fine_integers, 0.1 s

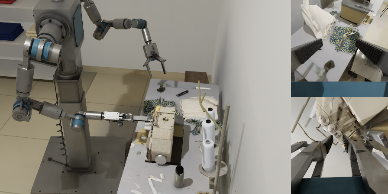R 445 -289 186, 99 -10 0, 7 69 -72, 30. L 524 177 171, 29 -61 -74, -91 -42 -1, 92. Base. Camera 469 -1747 1335, -1 82 -57, 100 1 0
44531,-28939,18559,-5591,15124,-7119,2971,52357,17746,17109,22072,-14188,8539,9194,0,0,0

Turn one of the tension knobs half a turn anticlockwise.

44809,-28929,18441,-5332,15232,-6813,856,52364,17734,17126,22059,-14183,8564,9340,-1,0,2
